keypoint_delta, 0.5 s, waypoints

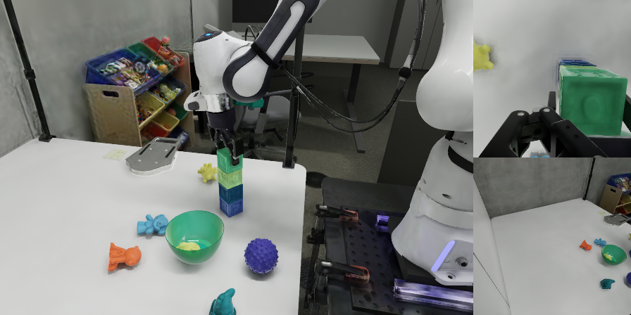R -22 464 802, 12 99 8, 58 0 -82, 65. Camera 657, 0 50 87, 100 0 0

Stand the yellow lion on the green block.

R496473496498501503504500496
